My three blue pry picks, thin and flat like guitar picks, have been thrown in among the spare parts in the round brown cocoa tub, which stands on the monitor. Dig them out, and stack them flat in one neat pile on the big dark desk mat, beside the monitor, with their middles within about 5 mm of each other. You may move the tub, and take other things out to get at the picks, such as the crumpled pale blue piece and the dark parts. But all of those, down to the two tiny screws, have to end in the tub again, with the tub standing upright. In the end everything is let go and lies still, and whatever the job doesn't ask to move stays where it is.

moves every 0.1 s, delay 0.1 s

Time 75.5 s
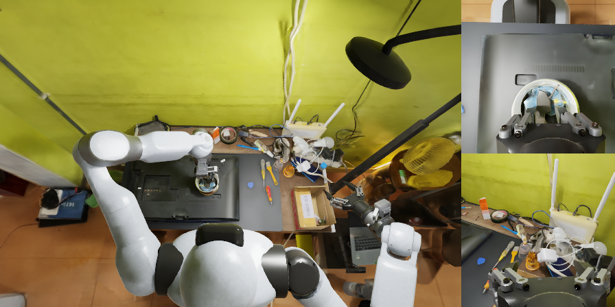C566 R607742329467558574591500541090e607715187 L477781342500598483400499495031e416649321

L484471504
L466476508e462502480
L452481510e451511477
L454489510
L460494510
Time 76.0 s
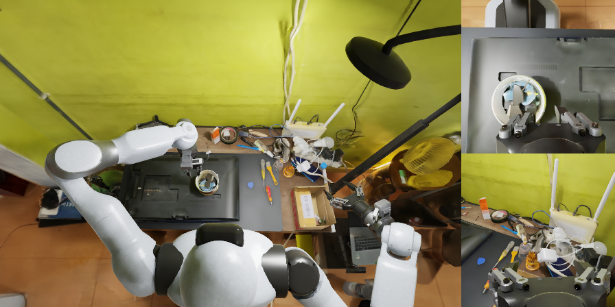C566 R607742329467558574591500541090e607715187 L462769345500599483400500496031e402647311

L470498507
L479499505e480515492
L490500502e487513497
hold
hold
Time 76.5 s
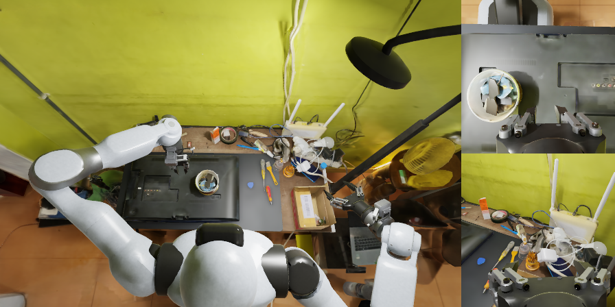C566 R607742329467558574591500541090e607715187 L451768348500599483400499495031e392651306

hold
hold
hold
hold
hold
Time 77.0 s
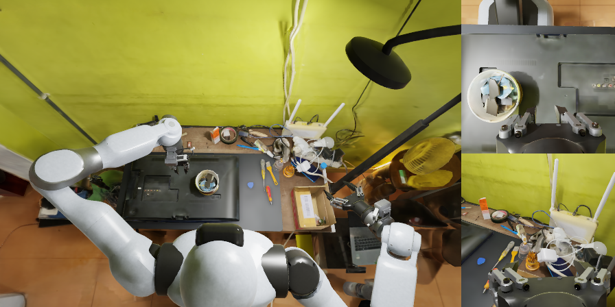C566 R607742329467558574591500541090e607715187 L451768348500599483400500496031e392651306

hold
hold
hold
hold
hold
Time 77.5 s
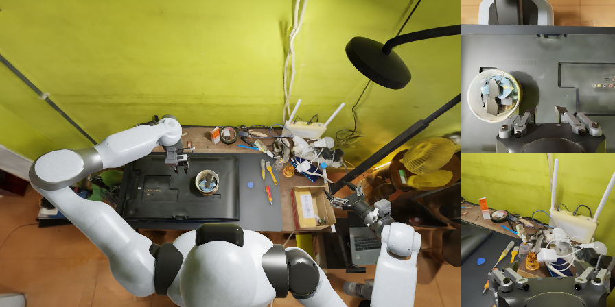C566 R607742329467558574591500541090e607715187 L451768348501599483400500496031e392651306

hold
hold
hold
hold
hold
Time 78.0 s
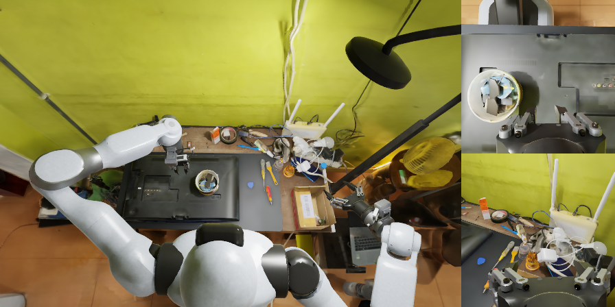C566 R607742329467558574591500541090e607715187 L451768348501599483400500496031e392651306

done
